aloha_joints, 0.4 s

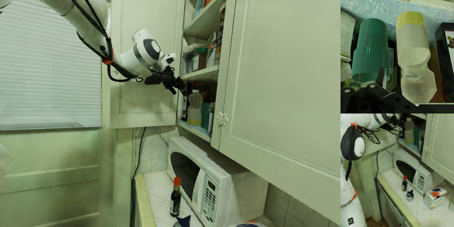R joints -33 -4 47 -105 -28 142 44, 692 137 543, 70 -15 -70, 23 97 1, 88. Camera 134 -337 525, 71 69 -12, 70 -71 7
[-0.574, -0.072, 0.820, -1.840, -0.482, 2.483, 0.768, 1.00]

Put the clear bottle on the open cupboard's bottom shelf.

[-0.576, -0.104, 0.816, -1.851, -0.484, 2.481, 0.766, 1.00]
